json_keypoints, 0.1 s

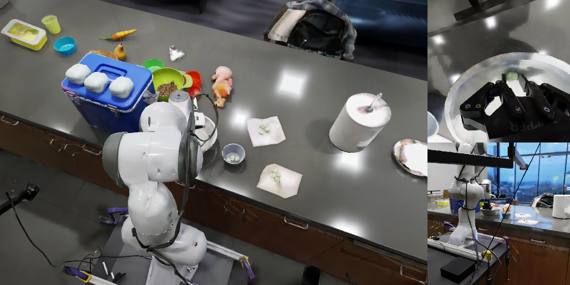R 443 121 20, -2 -1 -100, 32 95 -1, 35. Camera -138 -203 1141, 49 16 -86, 32 -95 0
{"arm": {"points": [445.5, 121.7, 139.7, 434.2, 94.8, 20.2, 451.9, 146.6, 19.4]}}

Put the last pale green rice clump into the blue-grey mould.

{"arm": {"points": [441.1, 118.3, 137.7, 434.1, 97.5, 17.6, 448.6, 140.0, 17.8]}}
